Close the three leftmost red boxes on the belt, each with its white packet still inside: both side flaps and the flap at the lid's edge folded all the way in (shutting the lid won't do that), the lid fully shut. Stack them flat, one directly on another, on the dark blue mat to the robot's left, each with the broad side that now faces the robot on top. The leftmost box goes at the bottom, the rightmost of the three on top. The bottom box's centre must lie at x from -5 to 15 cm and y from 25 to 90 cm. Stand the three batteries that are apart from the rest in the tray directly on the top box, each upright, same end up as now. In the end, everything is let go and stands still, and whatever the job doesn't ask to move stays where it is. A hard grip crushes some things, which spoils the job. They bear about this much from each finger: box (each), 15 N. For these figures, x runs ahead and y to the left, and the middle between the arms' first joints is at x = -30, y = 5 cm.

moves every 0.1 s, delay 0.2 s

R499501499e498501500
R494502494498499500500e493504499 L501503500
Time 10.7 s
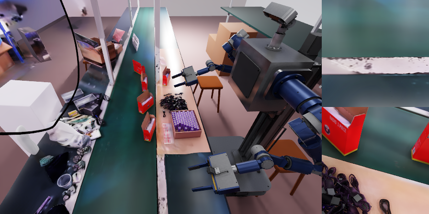C541 R525675526407537495484474595086e665659548 L533678330408539497496498600086e676660334

R487504487496498499500e485509497 L501503500
R482506479494497498500e477513495
R477507470493496498500e470515494
R473507461492494498500e463517493 L501502500
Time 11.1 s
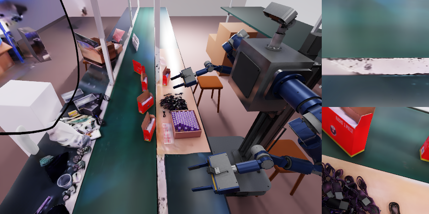C541 R521677522408539491482478596086e661661547 L533678330408538497496498600086e676660334

R470505450492492498500e456517492
R469502439493489497500e449515491
R470498429494486497500e443513490
R473494421496484497500e440508489
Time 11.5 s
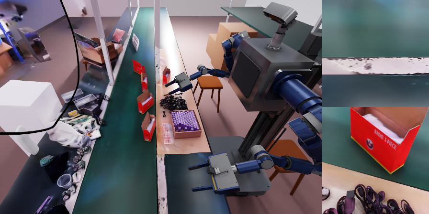C541 R510681503412541477471490595086e645668543 L533678330408538497496498600086e676660334

R479491416499482498500e436503490
R485488414503480499500e434497491
R492488417507479500500e433491490
R498488423510478501500e434485491
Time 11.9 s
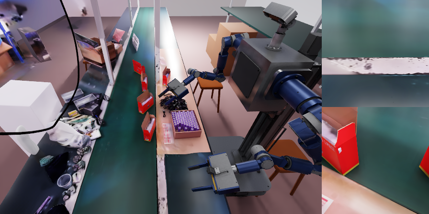C541 R501680468423545455448496585086e619670538 L533678330408539497496498600086e676660334

R503492433514479503500e437479492
R505496445517481504500e440474493
R505500459519483505500e444470493
R501502472520485507500e449467494
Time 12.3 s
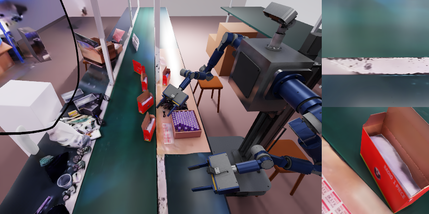C541 R502678437439553441424482562086e592663534 L533678330408539497496498600086e676660334

R497505485521488508500e455465495
R492506496521490508500e461465495
R488505504520493508500e467467496
R487502509517495508500e473470497
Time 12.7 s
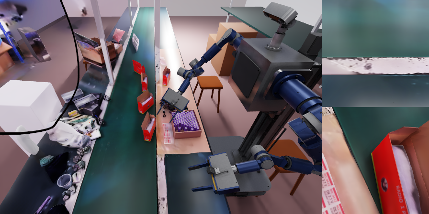C541 R503680426446565447416460536086e572650531 L533678330408539497496498600086e676660334

R487500511514497507500e480475498
R488499510510498505500e486481498
R492498506506499503500e492489499
R496499503e497496500
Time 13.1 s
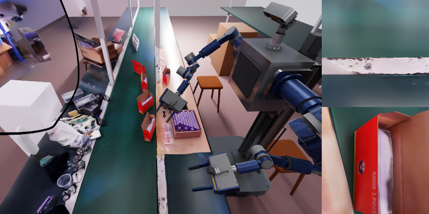C541 R499682429443571459419445518086e562639530 L533678330408539497496498600086e676660334

R498499501
R498499501
hold
hold
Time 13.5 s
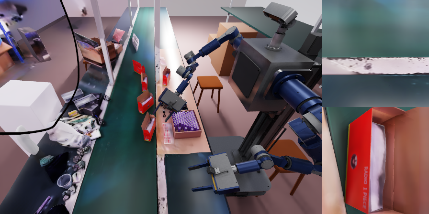C541 R497681430442572461419443516086e560637529 L533678330408539497496498600086e676660334

R493499495499500502485
R486497489499499503485
R472496476498499504494
R459494466498499505500
R453496460498499506500
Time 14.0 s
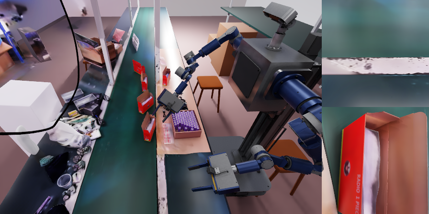C541 R493681427440570460421441516073e560636525 L533678330408539497496498600086e676660334

R450498458498499506500
R458507469498499504500
R467513480498499504500
R483517490
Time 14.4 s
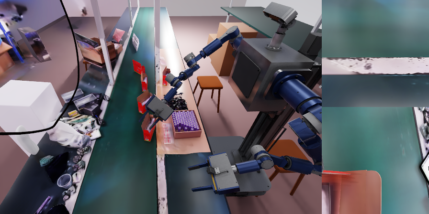C541 R473680411435563457426435516073e558631509 L533678330408539497496498600086e676660334

R496517497
R501514502
R501512506
R502507512
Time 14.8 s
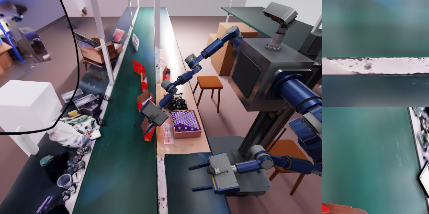C541 R467687408434561456428433516073e559629501 L533678330408539497496498600086e676660334

R503502516
R504501520
R504501521
R502501514
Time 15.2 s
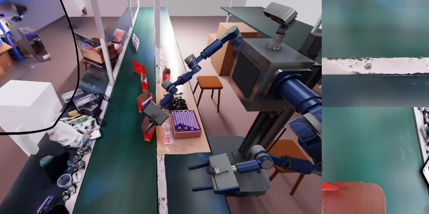C541 R468689413434560456428433516073e559632506 L533678330408539497496498600086e676660334

R500501505
hold
hold
hold
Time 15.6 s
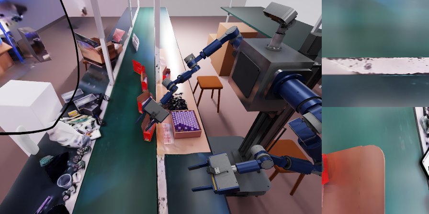C541 R468689418434561456428433516073e559634511 L533678330408539497496498600086e676660334

R500501500
R500503500
R500504500
R500504500
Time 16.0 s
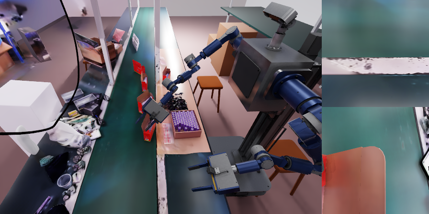C541 R468690417434561456428433516073e559634511 L533678330408539497496498600086e676660334

R500503500
R500502500
R500502500
R500503500
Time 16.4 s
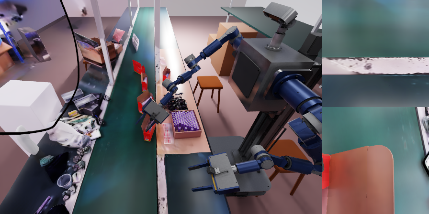C541 R468691417434561456428433517073e560634511 L533678330408539497496498600086e676660334

R500503500
R500503500
R500502500
R500502500
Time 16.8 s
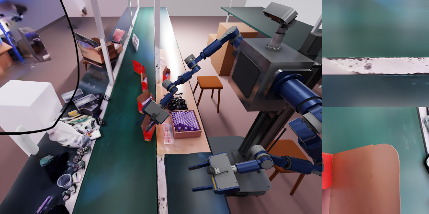C541 R468692417434561456428433517073e560635511 L533678330408539497496498600086e676660334

R500502500
R500503500
R500500500
R500500500
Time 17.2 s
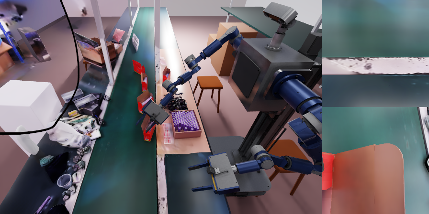C541 R468692417434560456428433517072e560635511 L533678330408539497496498600086e676660334

hold
hold
R500494502501501497500
R501488504503502494500
R504483520504504492500
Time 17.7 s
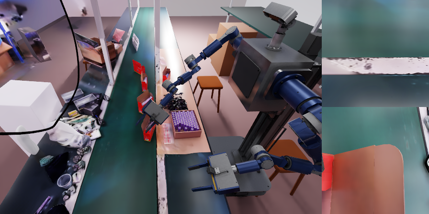C541 R468693417434561457427434517072e560634511 L533678330408539497496498600086e676660334

R506478533504504491500
R507485549505504490500
R509491556505505490500
R510498559505505490500
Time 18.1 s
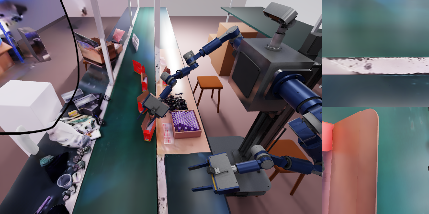C541 R471686427441572464420442516072e556630516 L533678330408539497496498600086e676660334

R510501557505504490500
R508504551504504492500
R507504542503504494500
R504511523502502496500
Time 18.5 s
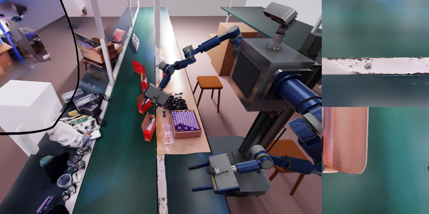C541 R475685451450582473414453518072e555627530 L533678330408539497496498600086e676660334

R500517506
R499516496
R500514494
R498507489
